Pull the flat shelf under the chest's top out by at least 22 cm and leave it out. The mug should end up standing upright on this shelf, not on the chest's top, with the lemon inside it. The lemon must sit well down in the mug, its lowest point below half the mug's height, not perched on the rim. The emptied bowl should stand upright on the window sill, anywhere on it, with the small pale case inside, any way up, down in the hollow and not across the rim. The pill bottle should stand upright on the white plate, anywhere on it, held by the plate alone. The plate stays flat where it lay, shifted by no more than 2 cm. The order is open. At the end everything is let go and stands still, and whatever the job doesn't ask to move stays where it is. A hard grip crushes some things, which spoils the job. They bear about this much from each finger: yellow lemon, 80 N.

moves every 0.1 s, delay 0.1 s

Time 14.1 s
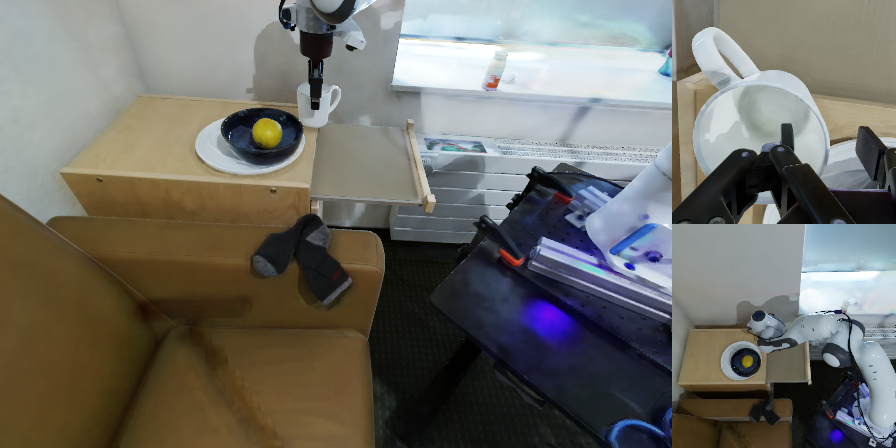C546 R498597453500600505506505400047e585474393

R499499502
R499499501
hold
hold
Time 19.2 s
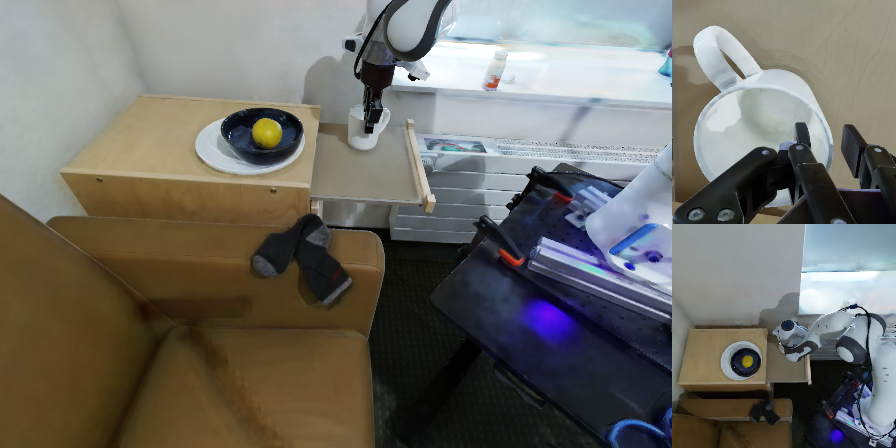C546 R533607444500600505506505400026e597460391

R490438496499491500500
R479438489498479499512
R469444484497470498512
R457459479496460498523
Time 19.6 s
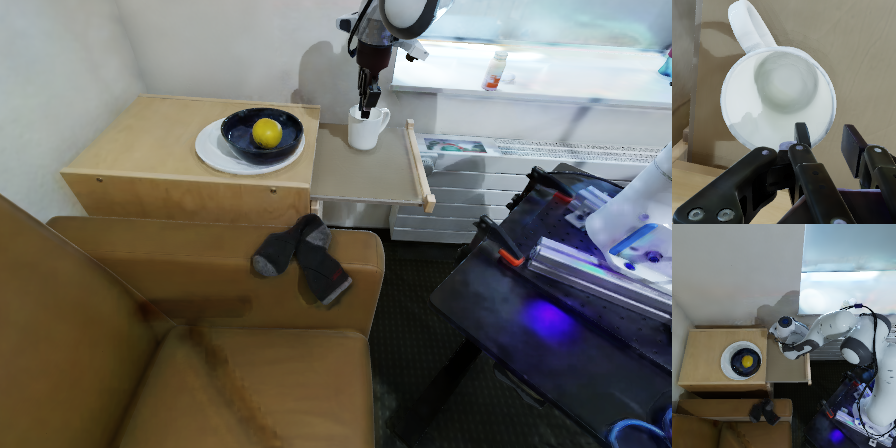C546 R526594444498600507521507403037e599456388

R448472478496454497513
R443481479496451497523
R440486481496449497513
R438490483496448497523
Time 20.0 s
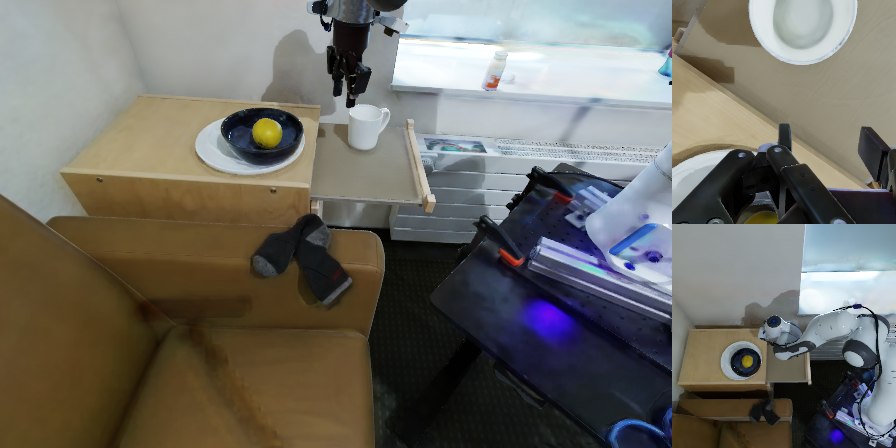C546 R513587438498600505558505419055e598456386

R436491484496448497512
R429491482496450497521
R423491480497452498511
R424493481497464498512
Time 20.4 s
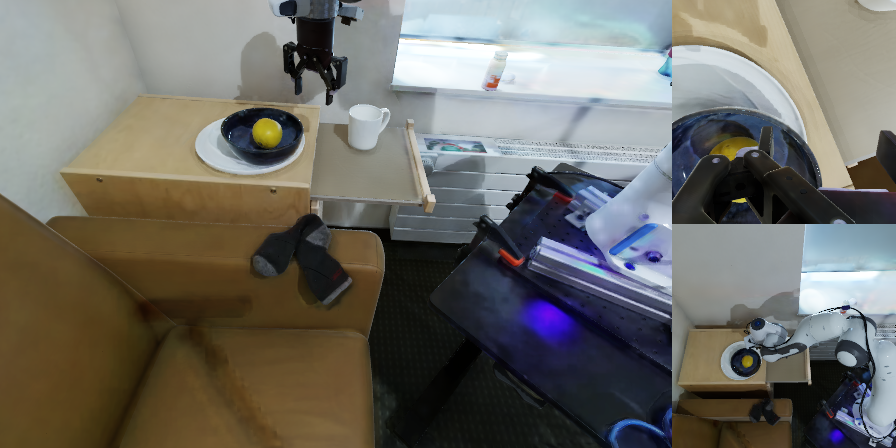C546 R495586432499600503591502458077e591463389

R427495482497475499500
R442497487497486499500
R454497491497492499500
R472495497497496499500
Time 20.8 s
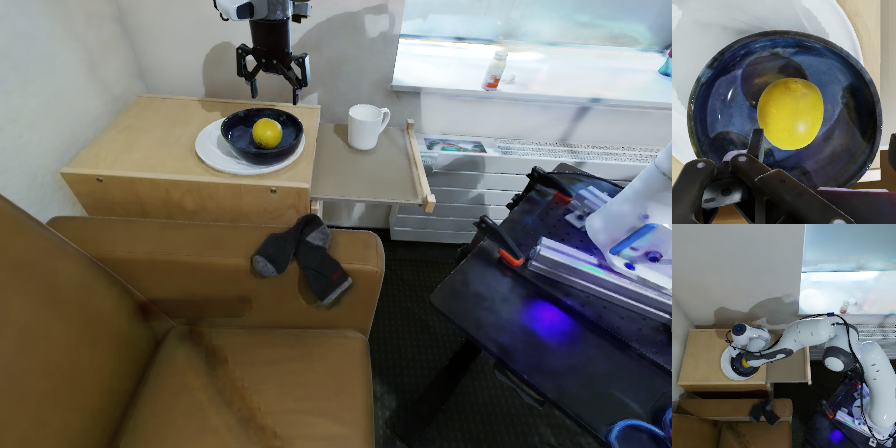C546 R473587425499600502598501482084e580475389

R485492501497497499500
R494490502498497499500
R498489502498497499500
R500488500498497499500
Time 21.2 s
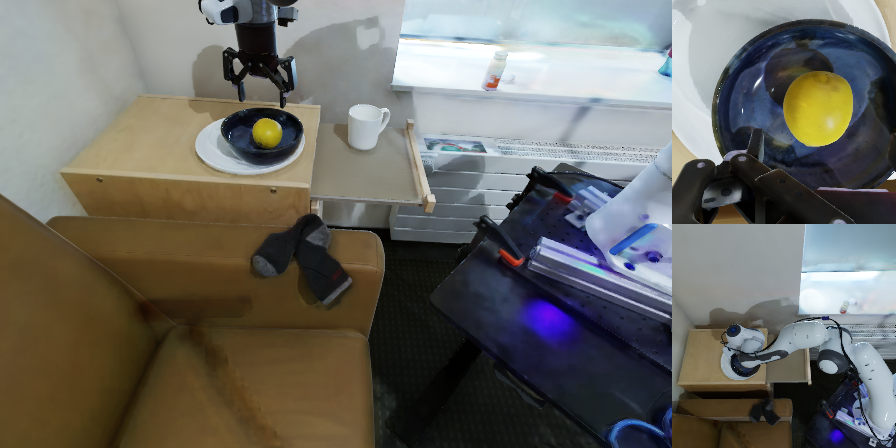C546 R469588425499600502598502482084e577480389

R500488499498497498500
R500489498498498499500
R499492497
R499496496
